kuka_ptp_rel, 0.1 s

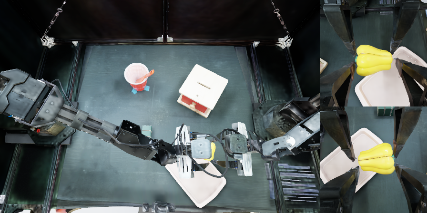R joints 40 -23 51 -53 37 78, -130 -163 148, 1 70 -71, 100 -1 1, 57. L joints -19 25 -1 52 23 -62, -134 -132 148, 5 -81 -59, -100 -4 -2, 65. Camera -206 7 778, 35 2 -94, 1 -100 -1

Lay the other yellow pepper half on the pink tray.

R: GRIP(15.8)
L: PTP_REL {A1 -0.22, A2 0.13, A3 -0.02, A4 0.04, A5 0.13, A6 0.01}
L: GRIP(61.4)
